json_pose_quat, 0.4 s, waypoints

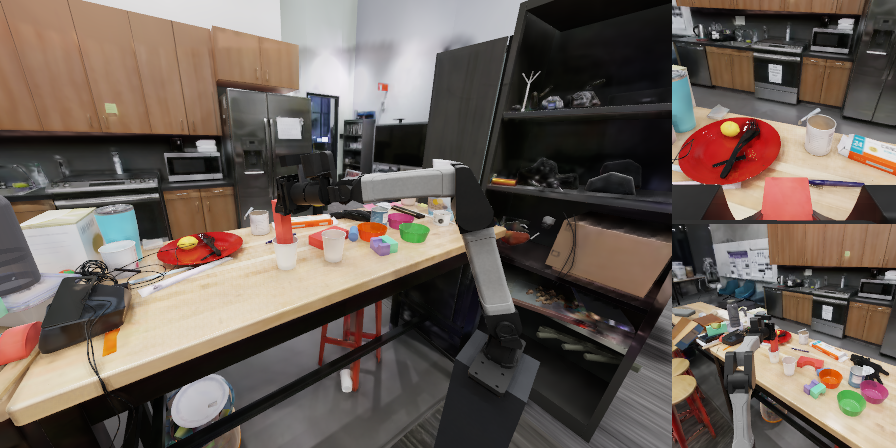R 551 233 184, 98 9 -18, 10 -99 3, 28. Camera -53 586 389, 68 -64 -34, -68 -73 2
{"arm": {"position": [0.551, 0.233, 0.184], "rotation": [0.020, -0.767, -0.048, -0.639], "gripper": 0.028}}

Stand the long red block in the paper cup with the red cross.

{"arm": {"position": [0.546, 0.229, 0.158], "rotation": [0.024, -0.753, -0.036, -0.657], "gripper": 0.000}}
